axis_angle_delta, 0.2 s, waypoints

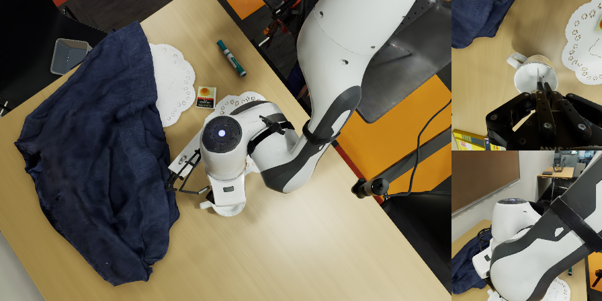R 622 192 134, 12 20 -97, -96 -23 -17, 7. Camera 655 226 1129, -9 -11 -99, -79 62 0

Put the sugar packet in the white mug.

position: 0.3 0.2 -1.0; rotation: 0.18 -0.91 0.37 1.1; gripper: 0.0
